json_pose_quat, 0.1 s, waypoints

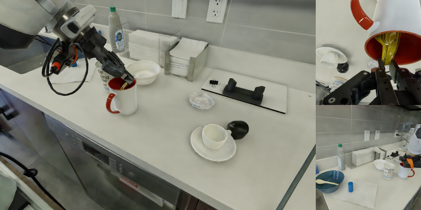R 417 -117 125, 30 -59 -75, 77 61 -18, 15. Camera 66 -431 398, 66 40 -63, 51 -86 0
{"arm": {"position": [0.417, -0.117, 0.125], "rotation": [0.276, 0.378, 0.855, -0.225], "gripper": 0.015}}

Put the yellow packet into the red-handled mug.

{"arm": {"position": [0.417, -0.114, 0.123], "rotation": [0.276, 0.377, 0.857, -0.217], "gripper": 0.028}}
